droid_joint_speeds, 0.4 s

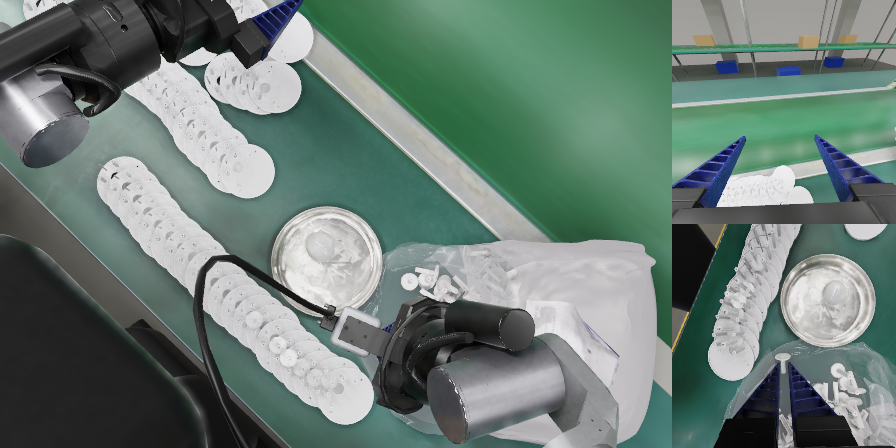R joints -70 -61 99 -107 -86 36 -144, 249 -127 15, -16 40 -90, 93 37 0, 14. L joints 12 10 0 -133 16 40 95, 440 217 217, 95 -14 -28, -15 -99 0, 103. Camera 203 -99 1002, 11 10 -99, 68 -73 0

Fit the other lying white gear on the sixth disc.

[0.01, 0.00, -0.01, 0.00, -0.02, 0.00, -0.01, 1.00, 0.00, 0.00, 0.00, 0.00, 0.00, 0.00, 0.00, 0.00]
